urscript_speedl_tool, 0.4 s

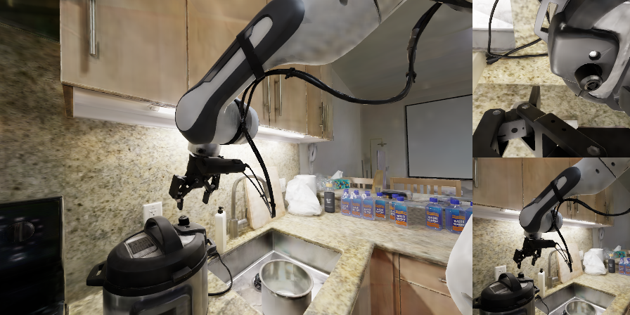R -133 135 495, -26 93 26, -70 1 -72, 79. Camera 588, 0 -1 100, 100 2 0

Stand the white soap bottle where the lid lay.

speedl(in_tool([0.009, -0.119, 0.002, -0.02, 0.00, -0.08]), a=5)
rq_move(0)
